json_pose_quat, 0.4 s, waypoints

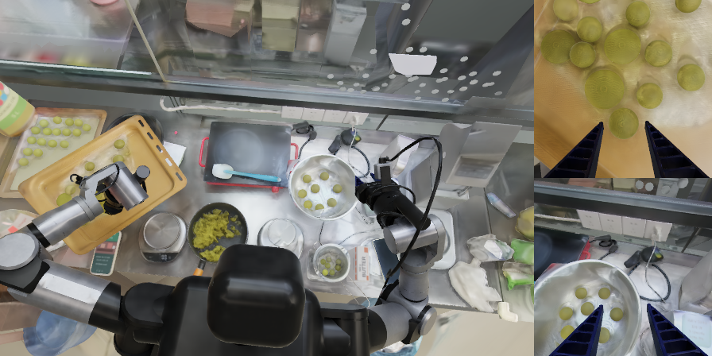R 439 -321 309, 77 22 -60, 27 -96 0, 49. L 324 486 190, 9 52 -85, 98 -17 0, 47. Camera 73 -32 1195, 35 2 -94, 9 -100 2
{"right": {"position": [0.439, -0.321, 0.309], "rotation": [0.061, -0.885, -0.121, -0.445], "gripper": 0.049}, "left": {"position": [0.324, 0.486, 0.190], "rotation": [0.176, -0.738, -0.618, -0.207], "gripper": 0.047}}

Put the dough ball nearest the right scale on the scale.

{"right": {"gripper": 0.048}, "left": {"position": [0.323, 0.485, 0.161], "rotation": [0.176, -0.738, -0.618, -0.205], "gripper": 0.048}}
